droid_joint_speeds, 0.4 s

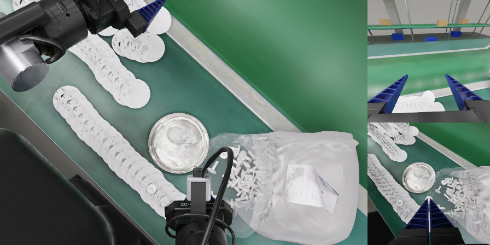R joints 9 -51 37 -139 -17 52 -79, 233 -111 64, 46 46 -76, 70 -72 -1, 5. L joints 12 10 0 -133 16 40 95, 440 217 217, 95 -14 -28, -15 -99 0, 103. Camera 203 -99 1002, 11 10 -99, 68 -73 0

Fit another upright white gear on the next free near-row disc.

[-1.00, -1.06, 0.88, 0.35, -1.93, -1.20, -1.80, 1.00, 0.00, 0.00, 0.00, 0.00, 0.00, 0.00, 0.00, 0.00]
